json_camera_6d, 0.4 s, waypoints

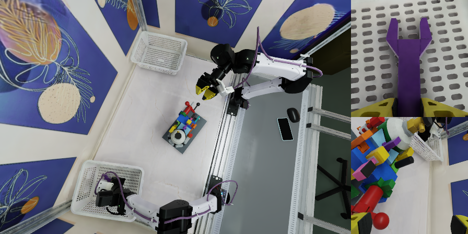R 123 -103 605, -61 76 20, -59 -28 -76, 59. L -370 382 749, -61 1 79, 25 -94 21, 18. Camera 847, -1 -23 -97
{"right": {"position": [0.123, -0.103, 0.605], "rotation": [0.523, 0.583, -0.621, -0.592, -0.276, -0.757], "gripper": 0.059}, "left": {"position": [-0.370, 0.382, 0.749], "rotation": [-0.752, -0.329, -0.571, 0.254, -0.944, 0.209], "gripper": 0.018}}

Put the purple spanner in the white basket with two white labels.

{"right": {"position": [0.123, -0.103, 0.605], "rotation": [0.523, 0.583, -0.622, -0.593, -0.276, -0.757], "gripper": 0.060}, "left": {"position": [-0.382, 0.377, 0.739], "rotation": [-0.705, -0.349, -0.618, 0.276, -0.937, 0.214], "gripper": 0.000}}
